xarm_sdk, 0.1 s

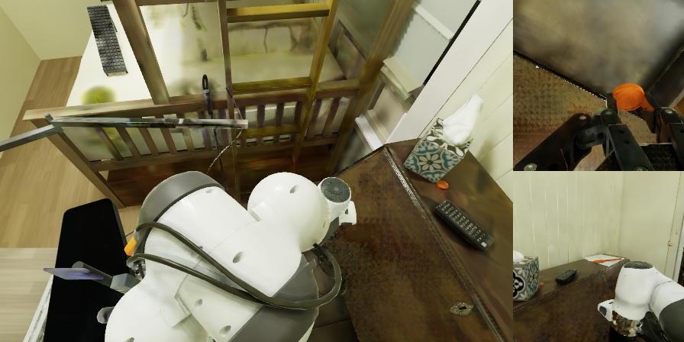R 356 342 89, 6 10 -99, -69 72 3, 30. Camera 154 9 950, 0 56 -83, 100 0 0
arm.set_servo_cartesian([355.7, 341.7, 88.7, 178.1, 6.5, -136.7])
arm.set_gripper_position(292)

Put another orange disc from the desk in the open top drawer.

arm.set_servo_cartesian([313.8, 341.8, 16.0, 179.2, 5.3, -141.2])
arm.set_gripper_position(0)
